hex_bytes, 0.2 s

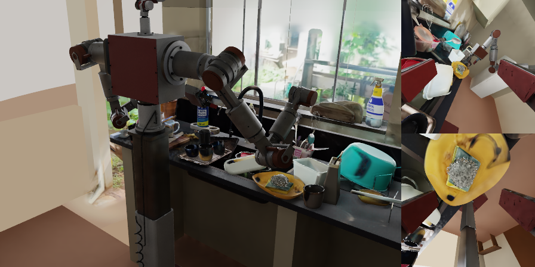R 362 685 1578, -13 99 -1, -3 -1 -100, 83. L 64 530 1927, 82 17 -55, -31 -67 -67, 84. Base. Camera 867, 0 34 94, 100 0 0

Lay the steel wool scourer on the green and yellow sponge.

done
